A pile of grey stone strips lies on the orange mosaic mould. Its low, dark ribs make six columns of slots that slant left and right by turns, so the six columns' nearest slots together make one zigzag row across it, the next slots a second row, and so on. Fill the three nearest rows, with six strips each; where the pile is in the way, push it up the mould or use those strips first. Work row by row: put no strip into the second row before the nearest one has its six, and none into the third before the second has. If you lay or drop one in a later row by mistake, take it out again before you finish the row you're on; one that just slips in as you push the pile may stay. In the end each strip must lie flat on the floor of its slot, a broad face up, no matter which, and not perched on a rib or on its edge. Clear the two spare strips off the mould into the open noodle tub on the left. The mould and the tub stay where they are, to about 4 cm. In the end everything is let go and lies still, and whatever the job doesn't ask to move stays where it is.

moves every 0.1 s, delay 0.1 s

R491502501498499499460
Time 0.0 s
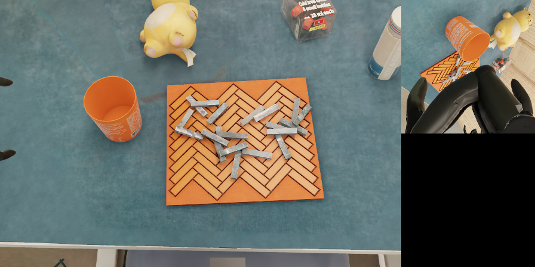C563 R595655330441568544489440579104e618594252 L410654337561567542508442581103e379589263

R481504503496498499460
R464508506493495498460
R453512507490494497460
R443514508488493498475
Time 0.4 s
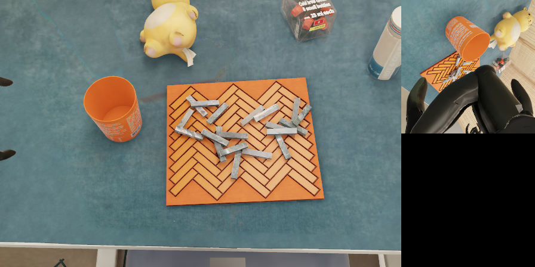C563 R584658333442573537484446583037e617593256 L410654337561567542508442581103e379589263

R440515509488493498500
R438516510488493498500
R438518510488493498500
R438520509488493498500
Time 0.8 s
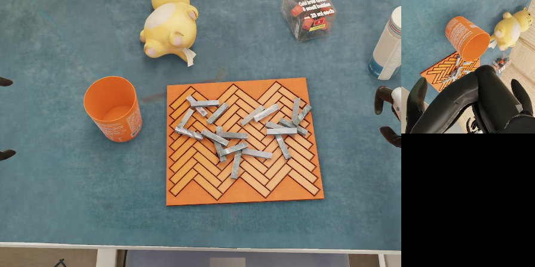C563 R561664337444581518474462589021e614594268 L410654337561567542508442581103e379589263

R437521508487493498500
R437524508487493499500
R438525508488493499500
R442529508488494498500
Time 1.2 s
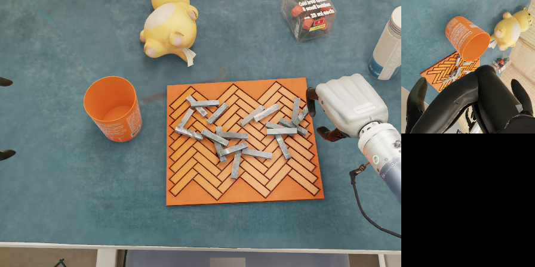C563 R536674342446584498464479591021e604600285 L410654337561567542508442581103e379589263

R443531507489494498500
R449536506490494498500
R454539504491494498500
R468537502494496498500
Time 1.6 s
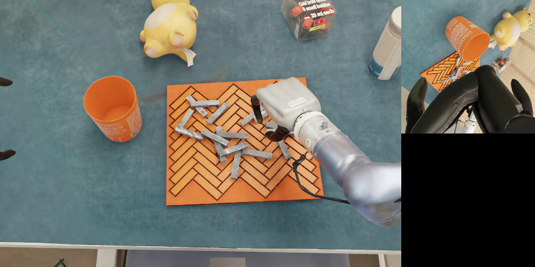C563 R516688347450584482456493590021e588606300 L410654337561567542508442581103e379589263

R477533500496497499500
R489526499
R494519498
R498510498
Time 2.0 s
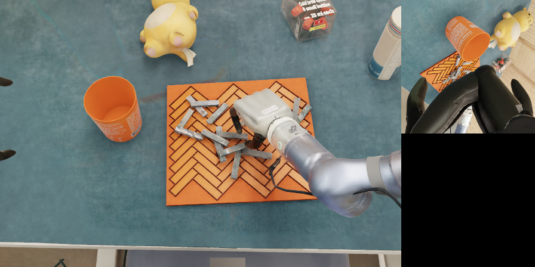C563 R508700348451584476453498588021e579613302 L410654337561567542508442581103e379589263

R500504498
hold
hold
R497506496
R493510494
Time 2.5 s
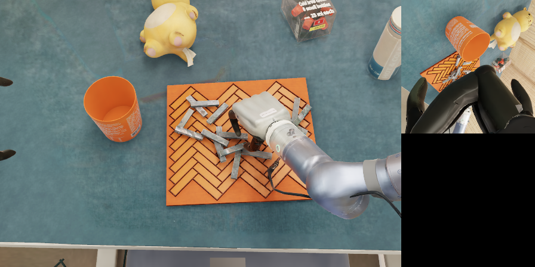C563 R508702348451584476453498588021e578615301 L410654337561567542508442581103e379589263

R494512494
R497512497
R500509499
R499507499
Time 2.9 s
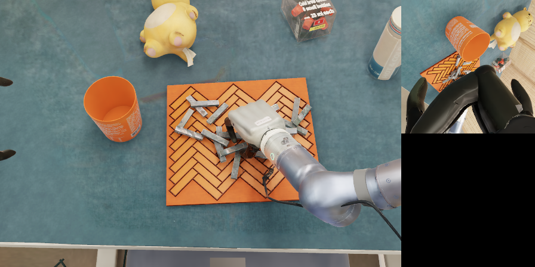C563 R506706346451584476453498588021e576618300 L410654337561567542508442581103e379589263

R500504500
R500502499
hold
hold
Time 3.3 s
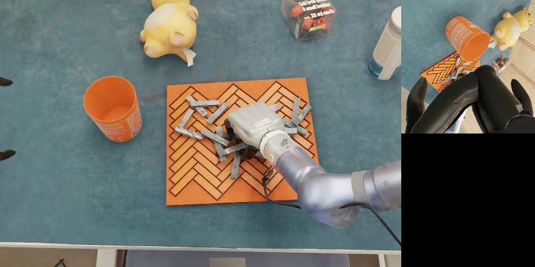C563 R505707346451584476453498588021e575619300 L410654337561567542508442581103e379589263

hold
R500501499499500500482
R500501499499500500482
R500500500500500500494
R500500500500500500494
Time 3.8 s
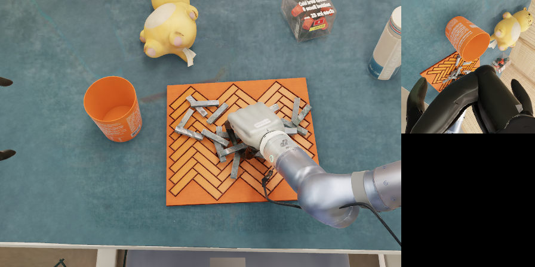C563 R505707346451584475453499588011e576619300 L410654337561567542508442581103e379589263

R500500500500500500494
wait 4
R502490500
R504480499500498500494
R518478494503491498494
R532481488505484495494
R540495482504481494494
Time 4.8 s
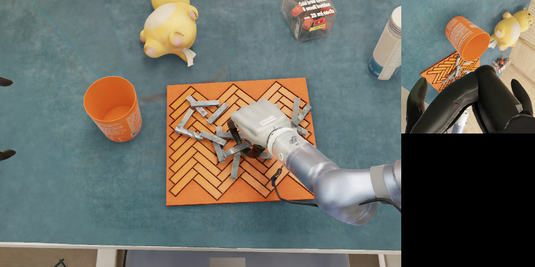C563 R509701342455585472445498583011e582613300 L410654337561567542508442581103e379589263

R538502483505481494494
R533511484504484494494
R527514488503487496494
R519515492503490497494
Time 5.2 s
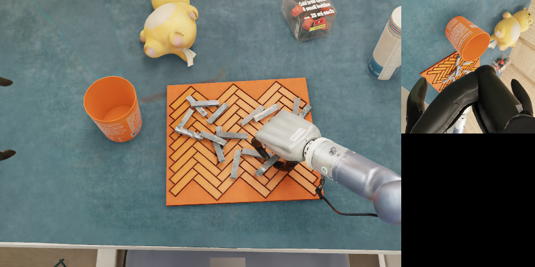C563 R523703335468589467427499568011e594607295 L410654337561567542508442581103e379589263

R513516495503493497494
R504512497501496499494
R500509498
R499504500
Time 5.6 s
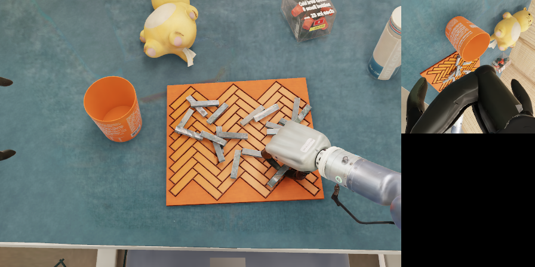C563 R527709333474590466421500562011e596609292 L410654337561567542508442581103e379589263

hold
hold
hold
R500499499500503500494
R501499498500505500494
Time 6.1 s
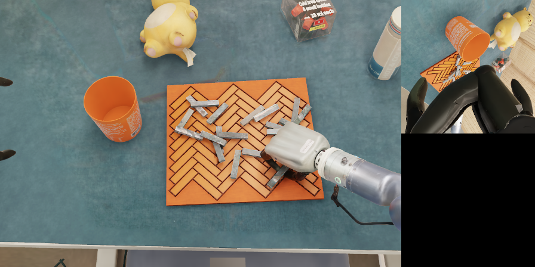C563 R527709333474591466421501562011e596610292 L410654337561567542508442581103e379589263

R499498499499504501494
R499498501
R498498502
R498498501
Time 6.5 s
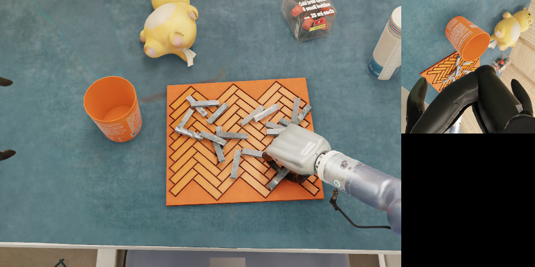C563 R528710332473590466424501565011e596611291 L410654337561567542508442581103e379589263

R498498501
R499499501
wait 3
R500500501501500500520
R500500501500500500520
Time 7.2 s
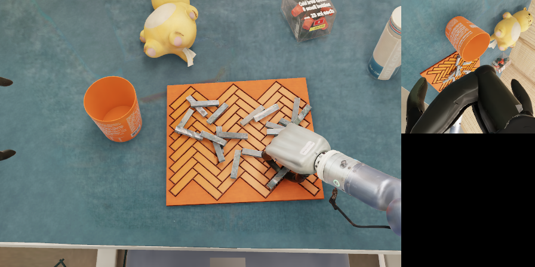C563 R527709332473590467424501565011e596611291 L410654337561567542508442581103e379589263

R500500499500500500511
R501501499500500500505
hold
hold
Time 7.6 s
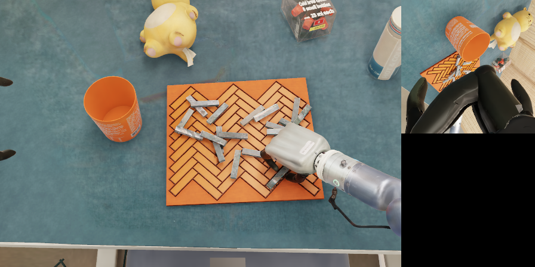C563 R527709332472590467424500565020e596611291 L410654337561567542508442581103e379589263

hold
R501490500 L509502500498502498467
R501480500 L519504501496504495467
R516468500501503500500 L537508502492506492490
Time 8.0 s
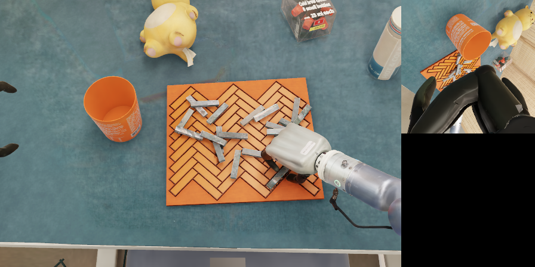C563 R527707331473590467424501565020e598608290 L412654337563567540508444582076e379589264

R530461499502505499500 L550511502489508490500
R549469497503508497500 L559514503488508489500
R560478494503510497500 L562516503487507489500
R562488492502510497500 L565517503487506490500
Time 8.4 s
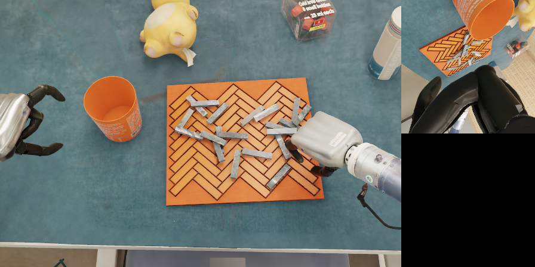C563 R541694330471591472429500570020e606596285 L432659337574563523510457590069e381590270

R558492493503509497500 L564517503488505493500
R547496493503507497500 L565518503487504495500
R539499494503505497500 L565519503487504496500
R526500497502503498500 L566520502488503497500
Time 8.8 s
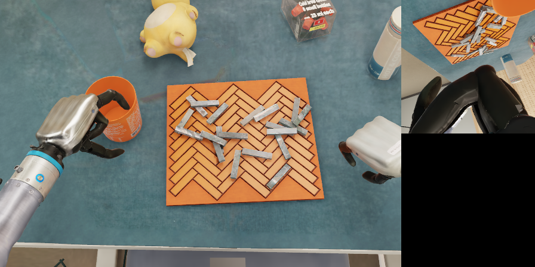C563 R560691326471593477437500578020e612590275 L454667337579561508512471595069e384597280

R518500498501503498500 L564523502489502500500
R508499499 L563526502489502502500
R503500499 L561529502490502504500
L554533502492502505500
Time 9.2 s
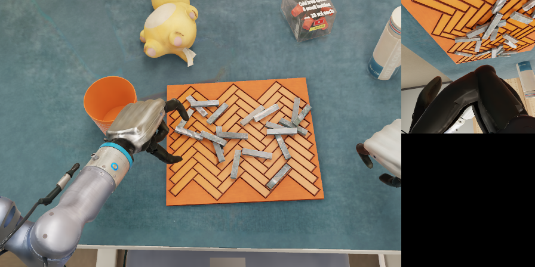C563 R567691325472594480440500580020e614589272 L481679337576565494516490598069e401612296

L548537502493502505500
L533536502495501504500
L523533501496501503500
L511526500498500502500
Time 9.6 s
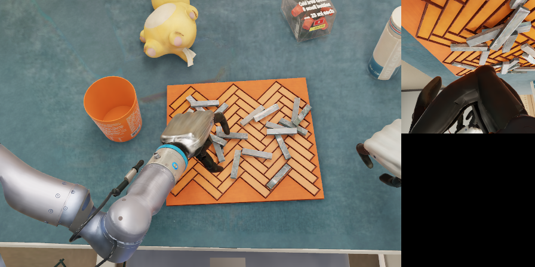C563 R567691325472594480441500580020e614589272 L498694338571569487519500598069e419622303

L506518499
L502510499
L500504499
hold
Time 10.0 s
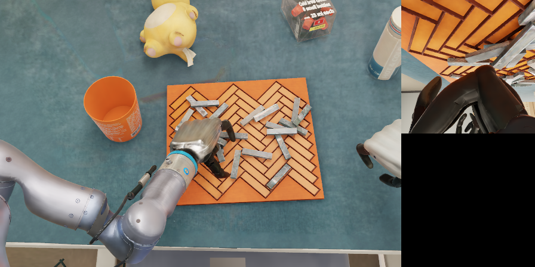C563 R567691325472594480441500580020e614589272 L500700338570570486519501598069e423626302

hold
L503505499
L507509498
L507511497
L506511498
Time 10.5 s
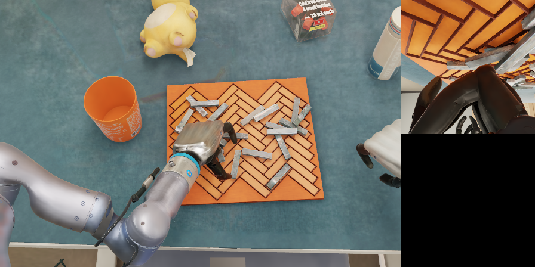C563 R568691325472594480441500580020e614589272 L501702337570570486518501598069e424627302

L503510499
L502509499
L501507499
L500506499e505499503
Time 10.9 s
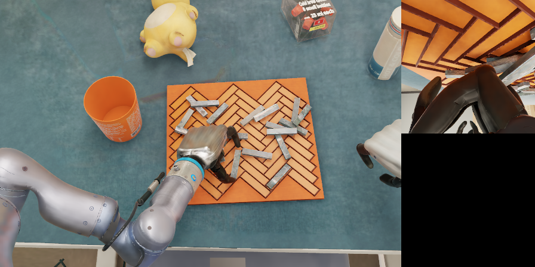C563 R568691325472594480441500580020e614589272 L502706337570570486519501598069e426629301

L500503499500500501494e504497504
L500501500500501501494
hold
hold
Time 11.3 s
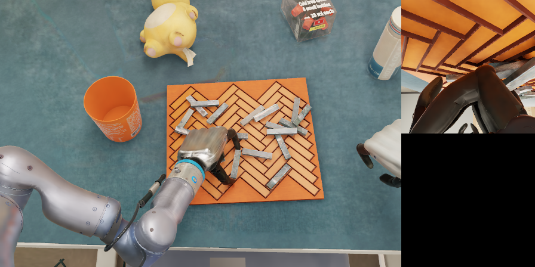C563 R568691325472594480441500580020e614589272 L502707337570570486519501598066e428629301

hold
hold
L500499501500500500478
L500500501500500500478
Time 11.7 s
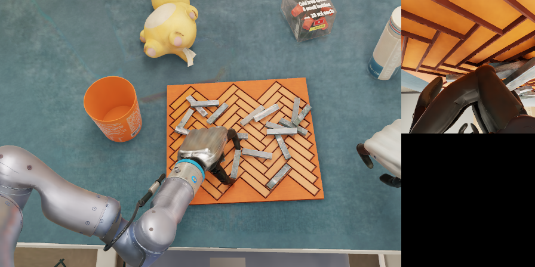C563 R568691325472594480441500580020e614589272 L502707337570570486519501598063e427629301

L500500500500500500487
L500500500500500500487
L500500500500500500487
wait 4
L500491500
L501483500500501500490
L500480498501509501490
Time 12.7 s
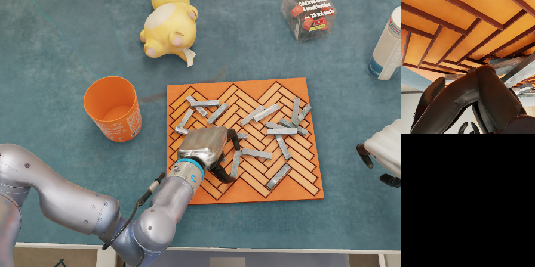C563 R568691325472594480441500580020e614589272 L502706336570570485519502598060e427628302

L497481494501515502490
L495489491502522503490
L495496489502526503490
L493507488501526503490
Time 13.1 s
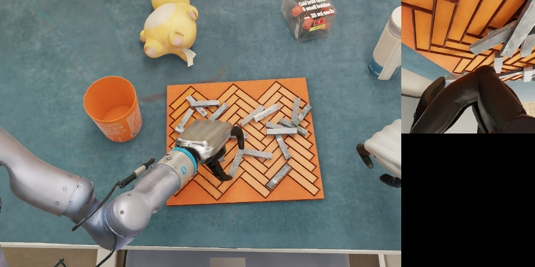C563 R568691325472594480441500580020e614589272 L502699333563571470543500590060e420618306

L493514490502525503490
L493518493501517503490
L494518496501509503490
L497513498500504501490
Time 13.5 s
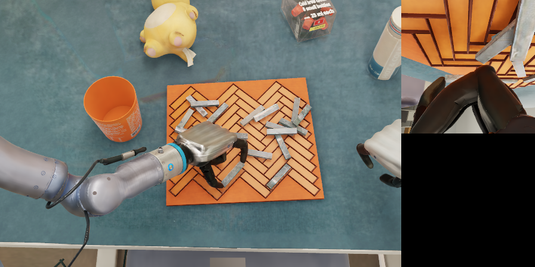C563 R568691325472594480441500580020e614589272 L501703330551574455566500575060e415612307

L499510498
L499505500
hold
hold
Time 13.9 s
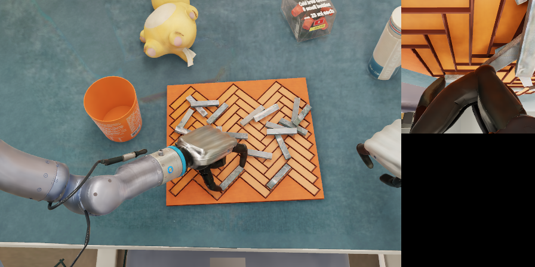C563 R568691325472594480441500580020e614589272 L500707330548574454569500573060e415615306

hold
L499501500500500500521
L500501500500500500521
L500500500500500500511
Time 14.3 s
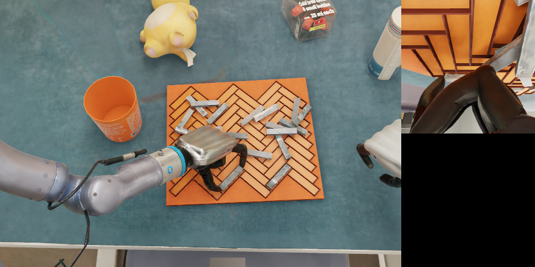C563 R568691325472594480441500580020e614589272 L500707330549574454569500573062e415615306

hold
hold
hold
hold
R491500503500496501540 L499490500
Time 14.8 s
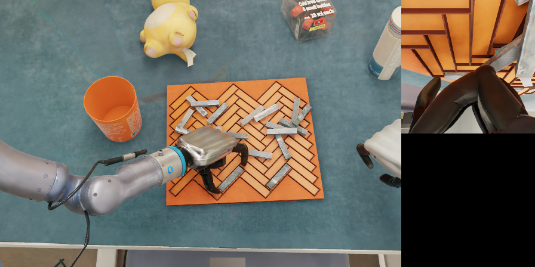C563 R568691325472594480441500580020e614589272 L500707330549574454569500573071e415614306

R483500506499493501540 L498481500
R467502510499487500533 L483472498503498503500
R456503513499483500519 L468468494505497506500
R446503515499479501510 L452474490505495508500
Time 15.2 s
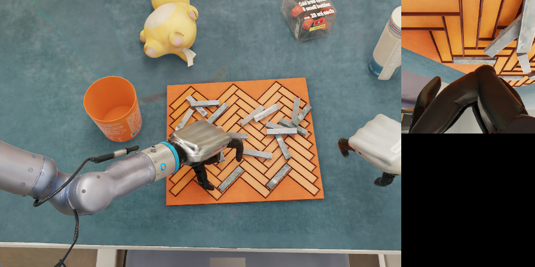C563 R559691328474594476431500573067e611589278 L495698329547577456568500573071e411607307

R442504517498478501505 L443481489506494509500
R440506518499477500500 L438490487507493510500
R440507518500476500500 L439493487507493510500
R446509514499478500500 L442496487506494509500
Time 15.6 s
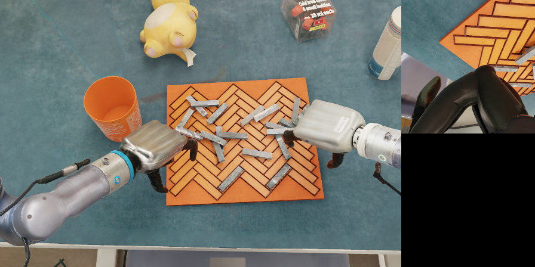C563 R540693335480592467415500553071e602591292 L476691326540585467563500578071e401598303

R451510512500479499500 L446497489506495509500
R461512510501483499500 L456500490505495507500
R467512507501486500500 L464501491504496506500
R480513502500491500500 L476501494503498504500
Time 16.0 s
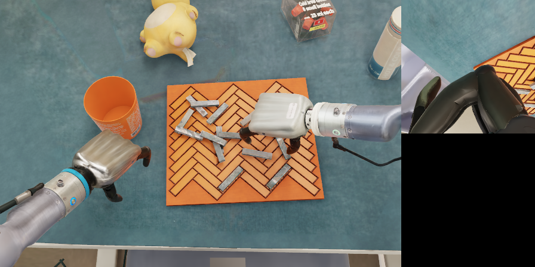C563 R521696342489592462404500529071e584594305 L454690322532592478557500582071e392595293

R488511500500495500500 L484500496502498503500
R495507499 L492500498
R497502499 L497500499
R498500499
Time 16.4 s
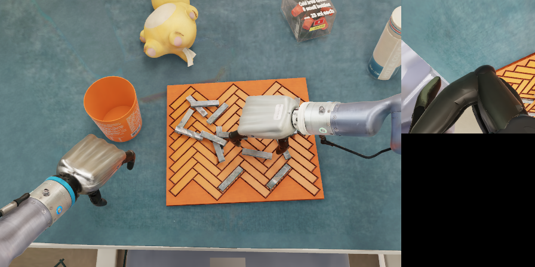C563 R516701343492591460402501522071e577599307 L447690321528594482555500584071e389595289

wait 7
R500507500
R500513500
R501515498
R501513498
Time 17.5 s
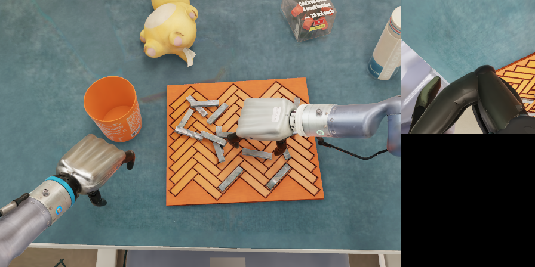C563 R515704343492592461402501521071e576602307 L447690321528594482555500584071e389595289

R500509499
R500507499
R501504499500500500490
R502502499500500500490
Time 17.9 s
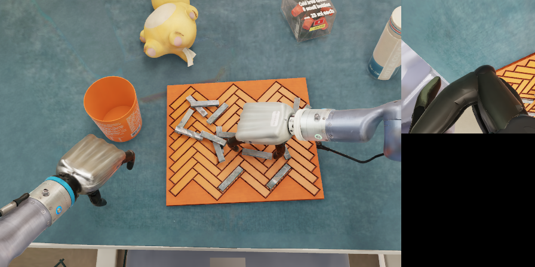C563 R515707343492592461402501521071e575605307 L447690321528594482555500584071e389595289

hold
hold
hold
hold
R500500500500500500479
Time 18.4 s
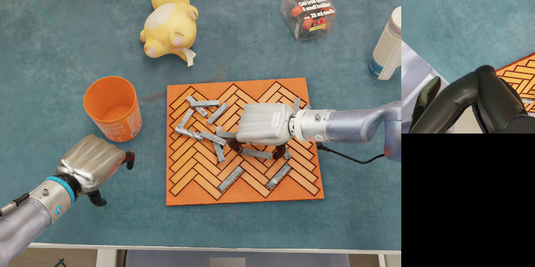C563 R515707343492592461402500521067e575606307 L447690321528594482555500584071e389595289

R500500500500500500479
R500500500500500500487
R500500500500500500487
R500500500500500500487
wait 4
R502490499500501500490
R504481498500502500490
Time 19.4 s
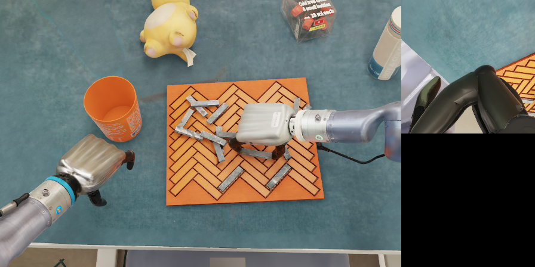C563 R515707342492591460402501521061e577605306 L447690321528594482555500584071e389595289

R517477494500512501490
R531480486500521501490
R539491479497526501490
R539498481497527502490
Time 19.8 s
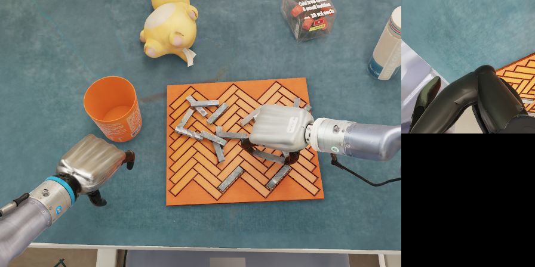C563 R523700337486592465407500537061e590599300 L447690321528594482555500584071e389595289

R533505481496524502490
R527509484496521502490
R518511489498515503490
R511512492499510503490
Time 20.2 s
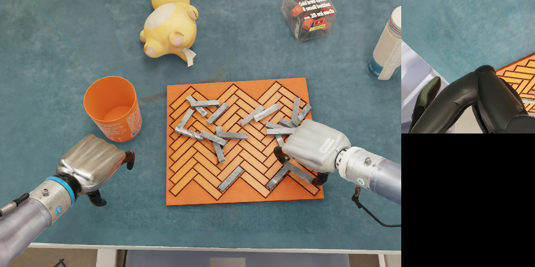C563 R535702330476592468421500561061e604604286 L447690321528594482555500584071e389595289

R506511496500505501490
R502509499
R501504501
hold
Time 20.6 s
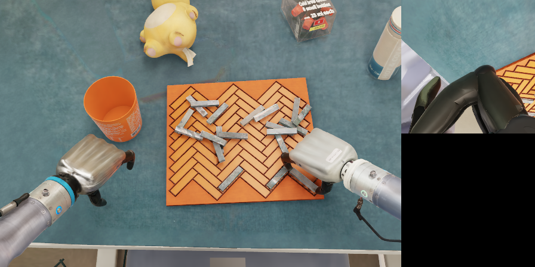C563 R537706328471591469427499568061e605609282 L447690321528594482555500584071e389595289

hold
hold
R500499501500501500521
R500500500500501500521
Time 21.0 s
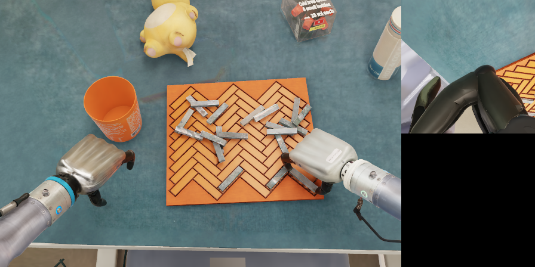C563 R538706328471591470427499568061e604609282 L447690321528594482555500584071e389595289

R499499500500500500511
R499499501500500500505
hold
hold
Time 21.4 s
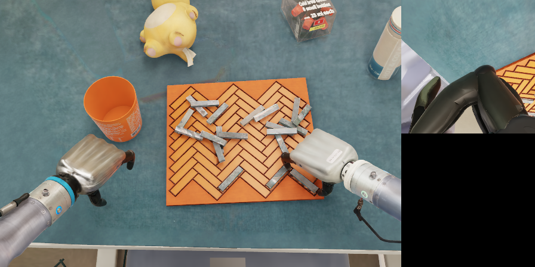C563 R538707328471591470427499568069e605608282 L447690321528594482555500584071e389595289

hold
R498491501
R496482502
R481479511500497497500
R468480517500496494500
R452483521500495495500
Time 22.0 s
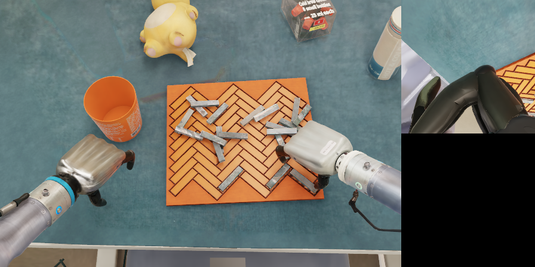C563 R535702329474592470426501567071e604605285 L447690321528594482555500584071e389595289

R448489523499494494500
R445492524499493493500
R445495523499493493500
R449498519499493493500
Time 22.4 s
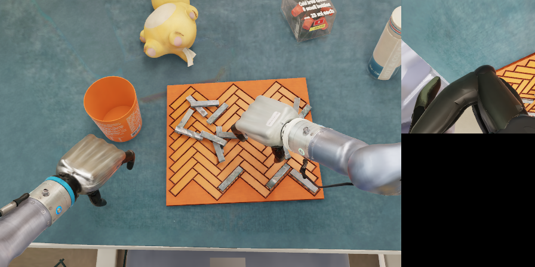C563 R513696342487594467420509560071e583597305 L447690321528594482555500584071e389595289

R454500516500494493500
R464503512500495494500
R471504508499495495500
R481505504499496497500
